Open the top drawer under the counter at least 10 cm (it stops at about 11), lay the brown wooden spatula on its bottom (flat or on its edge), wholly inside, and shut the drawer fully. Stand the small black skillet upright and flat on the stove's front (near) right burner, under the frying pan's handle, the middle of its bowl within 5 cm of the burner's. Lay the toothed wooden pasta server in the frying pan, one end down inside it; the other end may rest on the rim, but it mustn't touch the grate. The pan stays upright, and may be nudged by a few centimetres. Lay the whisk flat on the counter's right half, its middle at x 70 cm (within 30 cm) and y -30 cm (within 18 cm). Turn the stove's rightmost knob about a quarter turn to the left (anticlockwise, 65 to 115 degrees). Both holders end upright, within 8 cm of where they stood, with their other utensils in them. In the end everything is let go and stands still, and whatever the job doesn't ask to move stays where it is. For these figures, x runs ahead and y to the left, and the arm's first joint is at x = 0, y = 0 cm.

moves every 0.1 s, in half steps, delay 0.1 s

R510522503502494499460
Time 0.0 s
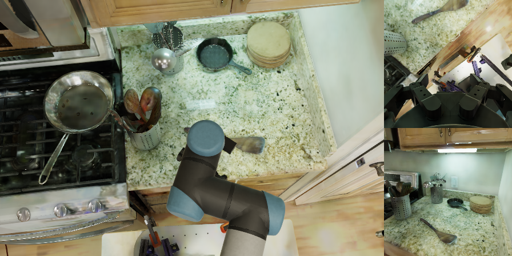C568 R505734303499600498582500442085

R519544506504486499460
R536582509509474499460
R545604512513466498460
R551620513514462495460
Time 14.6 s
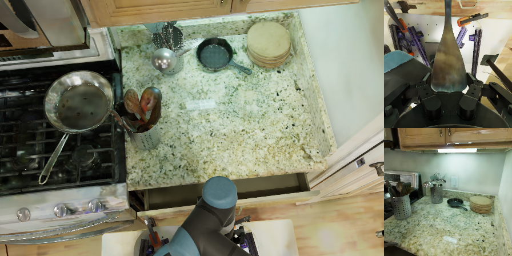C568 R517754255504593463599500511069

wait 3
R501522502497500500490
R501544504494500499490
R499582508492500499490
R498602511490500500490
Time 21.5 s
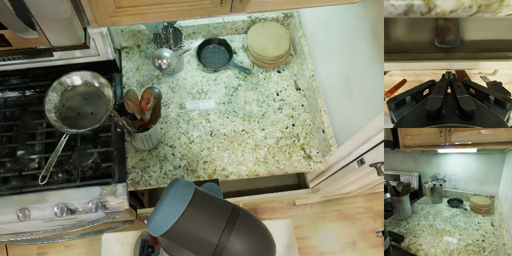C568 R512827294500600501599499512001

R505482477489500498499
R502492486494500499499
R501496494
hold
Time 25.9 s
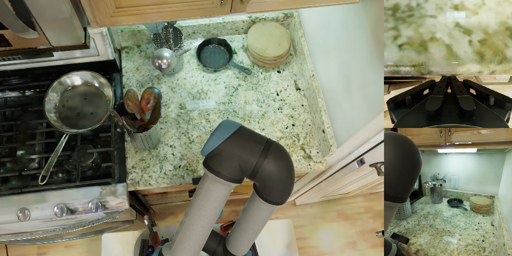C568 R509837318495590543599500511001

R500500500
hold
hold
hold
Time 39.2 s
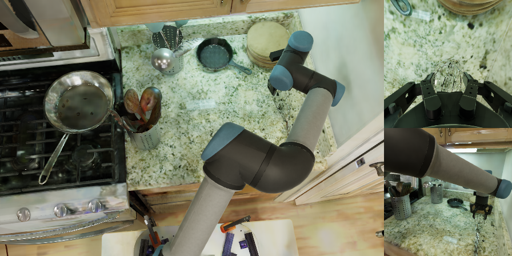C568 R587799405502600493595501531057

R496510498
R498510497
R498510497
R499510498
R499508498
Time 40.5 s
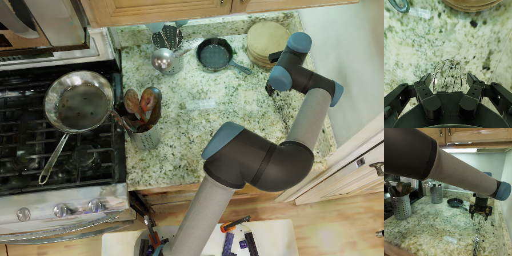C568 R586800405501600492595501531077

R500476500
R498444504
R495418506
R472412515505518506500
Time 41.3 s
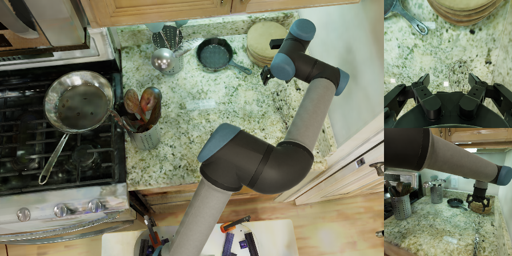C568 R577786408492599495599509510080

R435480527508550519500
R437484528508550519500
R438486530508550519500
R441488530507550517500
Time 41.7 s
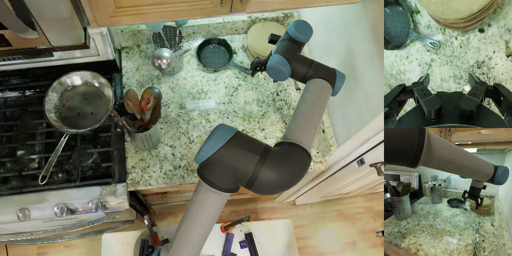C568 R566785413479598503596521479080

R441490530507550517500
R442494532507550517500
R440496533508552519500
R441500535508552519500
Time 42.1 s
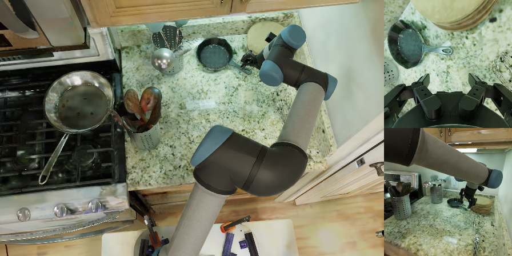C568 R555785418471595514581532452080

R441500535508550519500
R444502535508550519500
R444502535508550519500
R444502535507550520500
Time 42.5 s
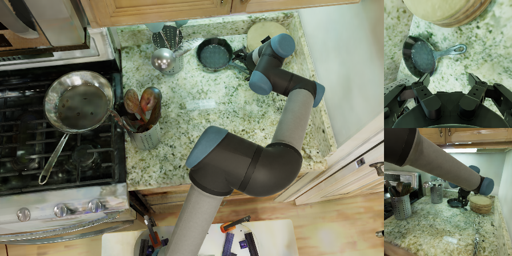C568 R544787424467590528557543430080

R442502536506550518500
R462500522504532512500
R483498510503514505500
hold
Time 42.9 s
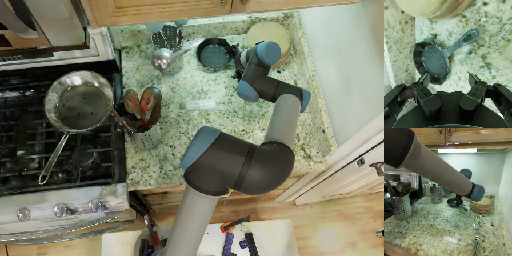C568 R536789429468586539533549419080

R501494502
R503494500
R503494500
R503494500
R501494502
R501496502
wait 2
R498506504500500500460
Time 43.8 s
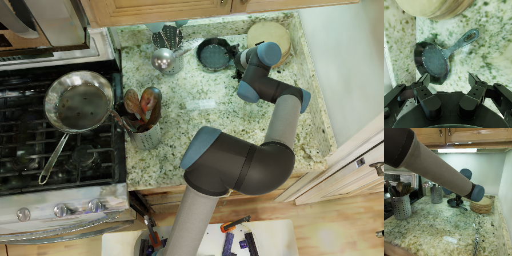C568 R536788429468586540533550420080

R494514509500498500460
R489532515500498500460
R484544522500498500460
R480554524499498498471
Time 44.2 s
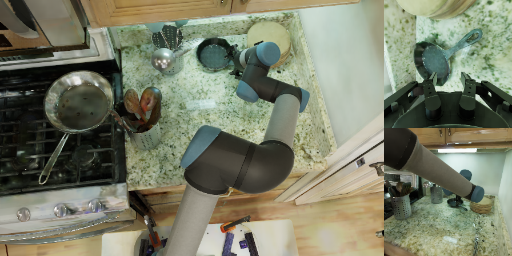C568 R535791431467586540534550420045

R480554524497498500483
R482550520
R483546517
R485542513
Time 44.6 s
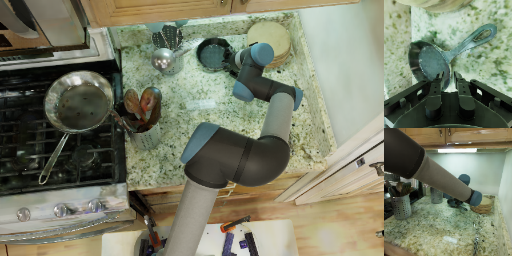C568 R532798435467586540535550421022

R485540513
R490528507
R492518503
R497512500
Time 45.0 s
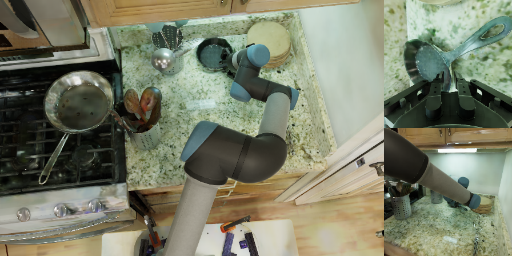C568 R530803437467586540535550421022

R497510500
R497510500
R499508498
R499506498
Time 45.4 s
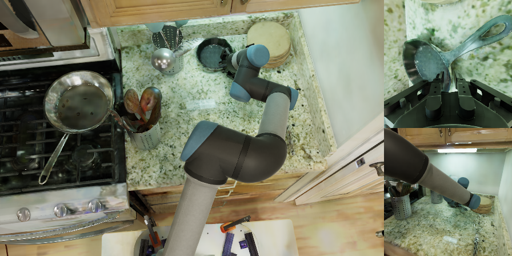C568 R530804437467586539535550420022

hold
hold
hold
R500502500500500500478
R500500500500500500478
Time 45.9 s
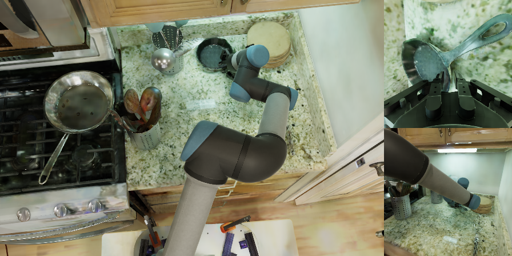C568 R530804437467586539535549420022

R500500500500500500478
R500498500500500500492
R500498500500500500493
R500498500500500500493
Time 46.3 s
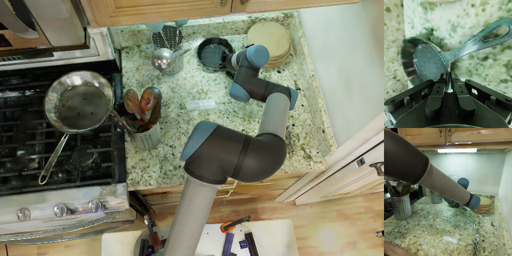C568 R530804437467586539535549420007

R500490497500500500493
R500480497
R500464493
R500448490
R500444463503498500493
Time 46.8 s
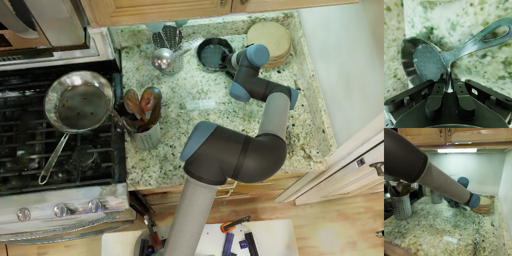C568 R530801435467586538535549420007

R500448438
R498460405504496499493
R498464391
R497470379504494499493
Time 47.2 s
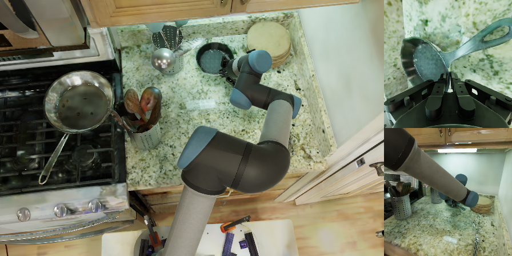C568 R529797422466586538536549420007

R498468381
R496470382504494499493
R494472381
R489474382503496498493
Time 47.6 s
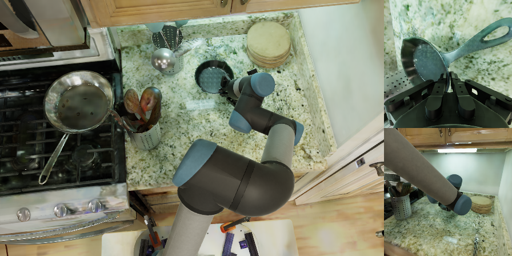C568 R528794400465586537538549421007

R486476382502496499493
R482478382504494499493
R479480382504494499493
R473482384504496499493
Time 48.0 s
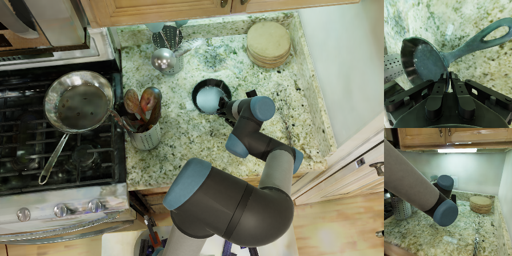C568 R525793377464586535540549423007

R472484385503496500493
R469486385504496499493
R469488385504494499493
R467488386
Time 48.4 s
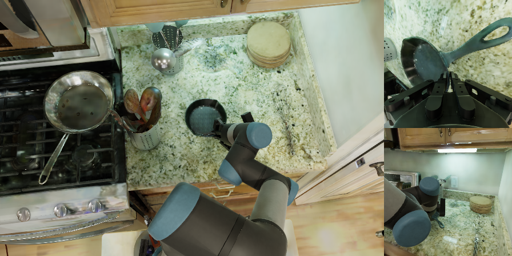C568 R519792355463586535542549424007

R466490387502496499493
R463490386502496499493
R460492386502494499493
R449492391504494499493
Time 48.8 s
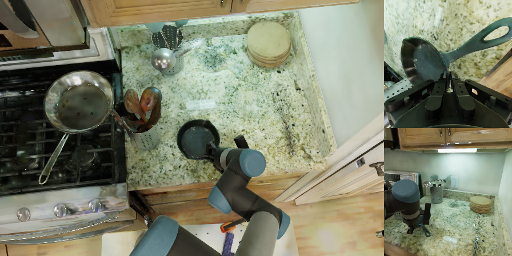C568 R512791333462586533545549425007

R438494397504494499493
R423494413503494500493
R415496426502492499493
R403496447502492499493
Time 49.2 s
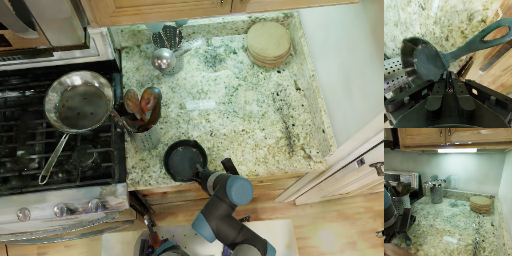C568 R500791314461586532548549427007

R396498459503492500493
R388498474503492500493
R387498483503492500493
R385498487502492499493
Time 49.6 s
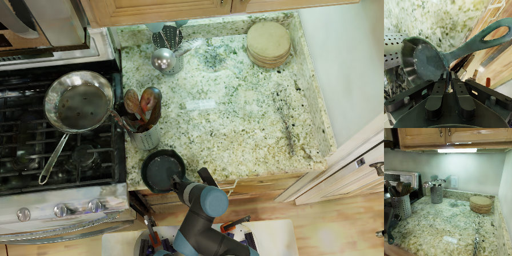C568 R481791307459586531551549430007

R386498488500492500493
R385500494500492500493
R387498500503492500493
R393500508503492500493
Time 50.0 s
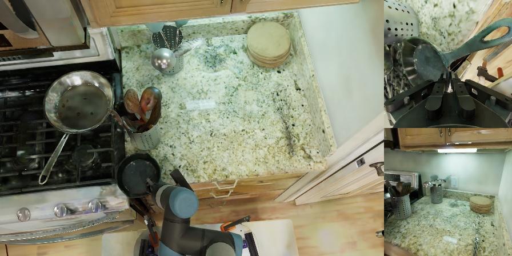C568 R460792304458586528555549432007

R401498512503492500493
R406500523501492502493
R408498526503492500493
R407500532503492500493
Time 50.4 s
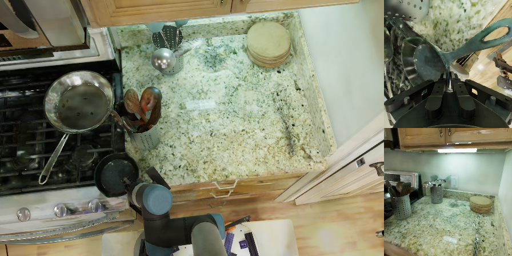C568 R440793307456586526559549435007

R406500530503492500493
R439498522
R474494511
R499492506
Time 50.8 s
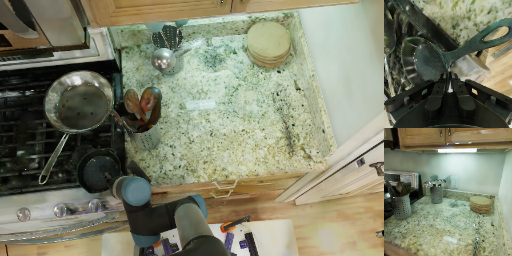C568 R429794310456586524561549438007

R499492506
R498492504
R498492504
R498494504
R498496504
R500496503
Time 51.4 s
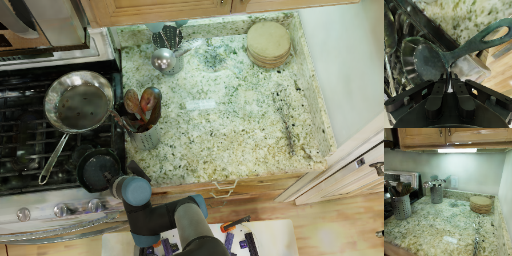C568 R428793310455586525561549438007

hold
hold
hold
hold
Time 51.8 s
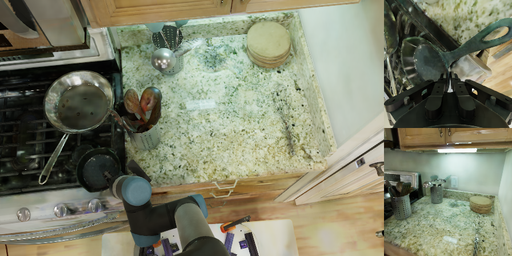C568 R428793311455586525561550438007

R489502505
R479504512
R463506524
R453508531
R447510536
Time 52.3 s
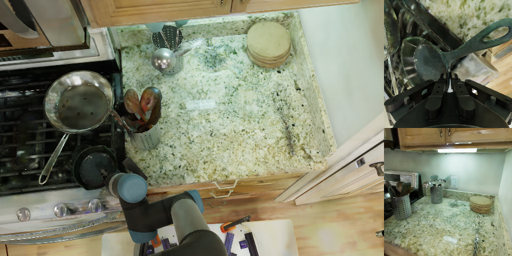C568 R424793313455586525561550438007

R447512533
R453510531
R458510528
R463508527
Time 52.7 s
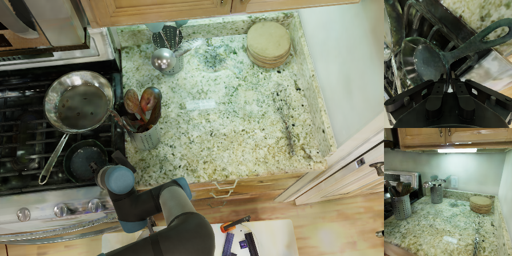C568 R414795320455586525561550438007

R463510527
R466510524
R471512521
R482514513
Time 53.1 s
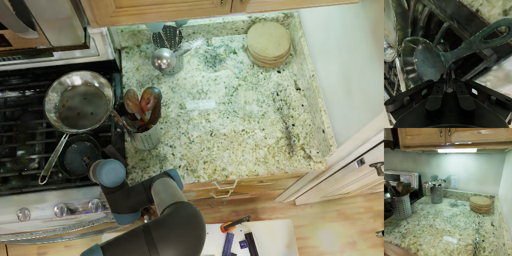C568 R408796325455586525561550438007

R490516507
R498512501
R499508498
hold
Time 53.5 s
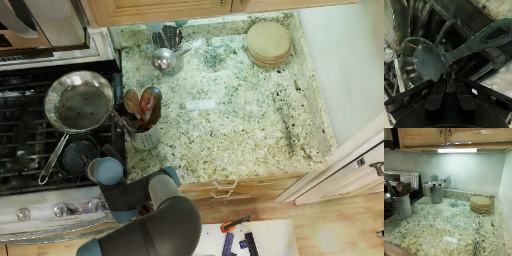C568 R407797326455586525561550438007

hold
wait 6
R500500500500500500515
R500500500500500500515
R500500500500500500515
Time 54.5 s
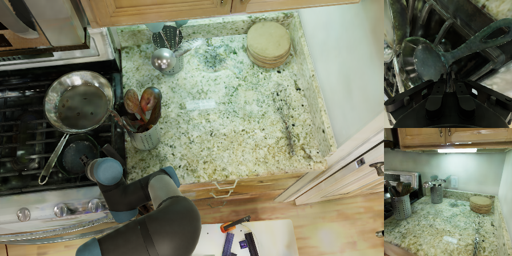C568 R407798326455586525561550438011

R500500500500500500507
R505492497
R509486496
R515472490
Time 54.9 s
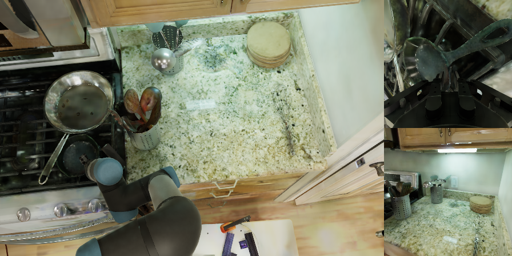C568 R407797326455586525561550438022

R519462486502500499500
R522444472515494490500
R522434462528488480500
R526432464537482473500
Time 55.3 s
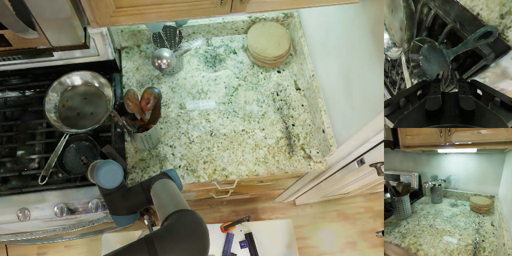C568 R410789322458586529564551442022

R531436475540482474500
R537440493540480474500
R541442502540482474500
R544444510541482471500
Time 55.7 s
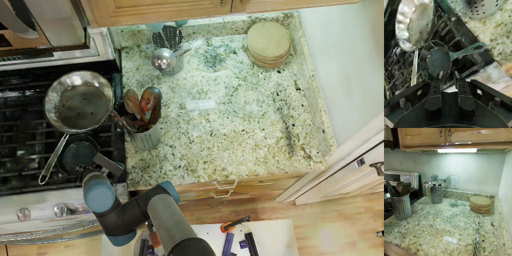C568 R416776319468582548579551467022

R545444507542482472500
R543444509542480472500
R543444509540482474500
R543448511539482472500
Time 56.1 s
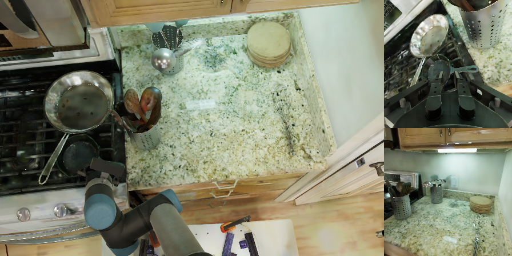C568 R423767321474573563589543486022

R544448513539482472500
R542452514541482471500
R543452516542482472500
R542458517542482472500
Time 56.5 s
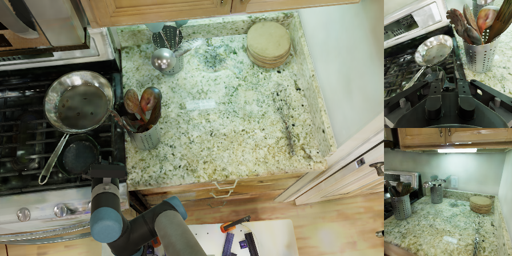C568 R430758323478559578596528506022

R543462519540482474500
R540466521539482472500
R540468521539482472500
R539470524539482472500
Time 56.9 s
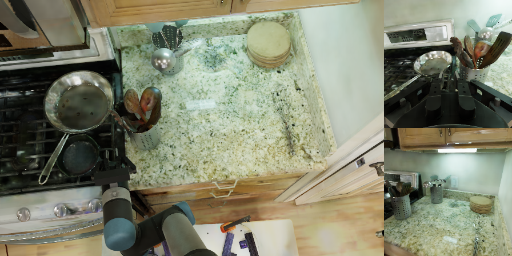C568 R437750327476540588597508523022

R539472524539482472500
R537472525539482472500
R536472523541482471500
R523486515524490483500
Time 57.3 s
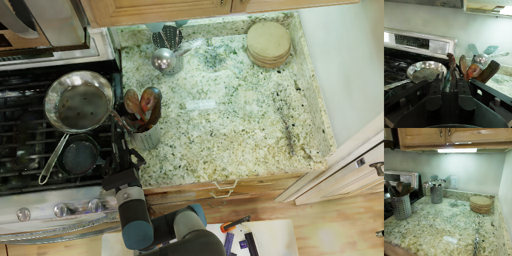C568 R445743331470518594592481534022

R512498506509496491500
R501504502
hold
hold
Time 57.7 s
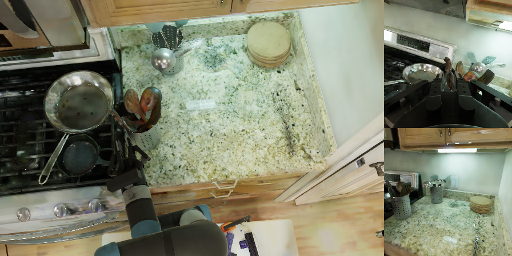C568 R446742332468515594591476534022

hold
hold
R497504512500500500522
R492504523500500500522
R485508545500500500522
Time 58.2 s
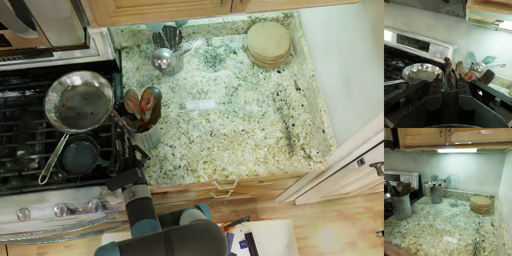C568 R446742333469516594591476535028

R479510557500500500510
R476514566
R476514566
R479512560
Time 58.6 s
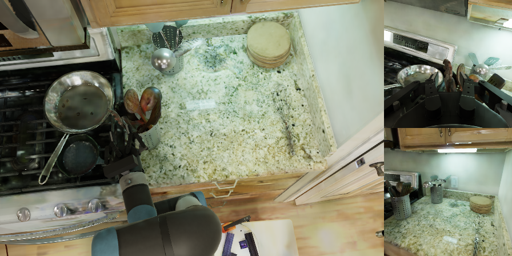C568 R442744343469515594591476534044

R480510551
R485510540
R487510537
R491508521
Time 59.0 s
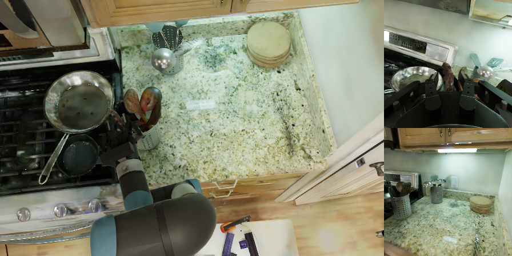C568 R439745353469515594591476534044

R495504511
R498504501
hold
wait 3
R500502500500500500460
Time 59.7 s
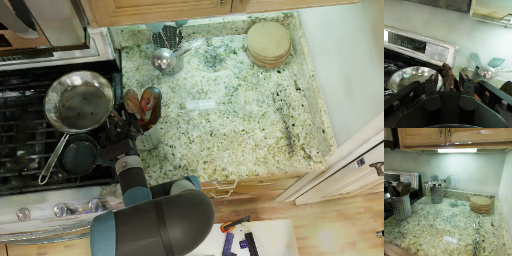C568 R439746354469516594591476534044

R500500500500500500460
R500500500500500500460
R500500500500500500470
R499498498500500500485
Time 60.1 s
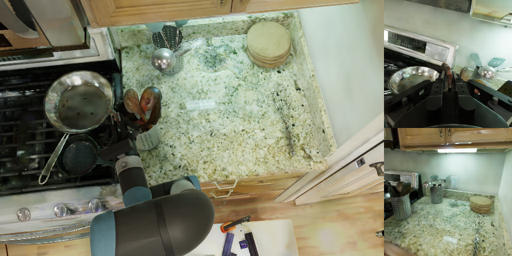C568 R438746354469516594591476534013

R499498498500500500490
R500498500500500500490
R500498500500500500490
R497490500
R493482500
